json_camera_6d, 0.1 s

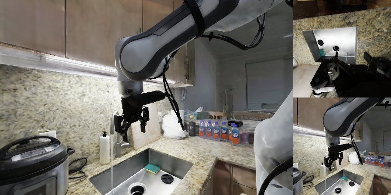R -45 150 443, 6 98 20, -71 18 -68, 85. Camera 427, -1 -100 1
{"arm": {"position": [-0.045, 0.150, 0.443], "rotation": [0.705, 0.103, -0.702, -0.707, 0.182, -0.683], "gripper": 0.085}}

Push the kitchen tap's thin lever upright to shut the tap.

{"arm": {"position": [-0.050, 0.157, 0.487], "rotation": [0.691, 0.169, -0.703, -0.723, 0.175, -0.669], "gripper": 0.059}}
